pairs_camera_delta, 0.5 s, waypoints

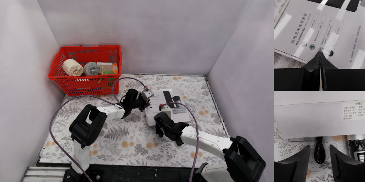R 149 225 854, -6 -3 100, 100 -3 5, 39. L 78 87 920, 79 -10 60, 48 71 -52, 0. Camera 858, 2 -62 -79

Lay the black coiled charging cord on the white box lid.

R: position x=-1 y=+1 z=+1 rotation rx=-0.3 ry=-0.3 rz=-0.2 | L: position x=-3 y=+8 z=+3 rotation rx=-1.5 ry=-0.8 rz=+0.6
